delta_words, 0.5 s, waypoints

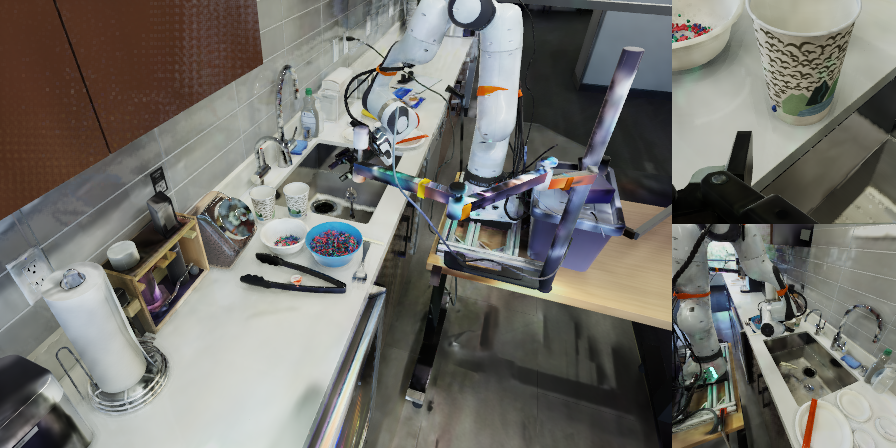R -9 744 1267, -80 44 -40, -43 3 90, 88. Camera 868, 0 60 80, 100 0 0

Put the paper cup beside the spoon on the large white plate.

R left 44 down 16 near 33 tipnear 1 cw 1 tipleft 6 open 1
